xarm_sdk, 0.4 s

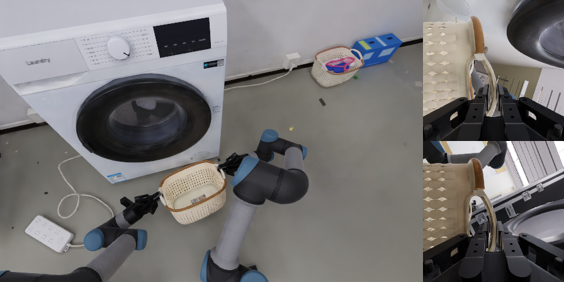R 487 -280 210, -14 94 31, 41 -23 88, 12. L 437 29 207, 25 -93 27, 32 35 88, 12. Camera 78 -111 1196, 49 -14 -86, -28 -96 0
right.set_servo_cartesian([486.6, -279.6, 210.2, 70.5, -20.7, -164.1])
right.set_gripper_position(115)
left.set_servo_cartesian([437.4, 29.4, 207.2, 72.9, 22.8, 8.5])
left.set_gripper_position(117)

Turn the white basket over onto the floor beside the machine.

right.set_servo_cartesian([487.4, -306.0, 207.9, 69.1, -27.8, -164.3])
right.set_gripper_position(97)
left.set_servo_cartesian([440.8, 3.5, 207.9, 72.6, 30.0, 8.3])
left.set_gripper_position(110)
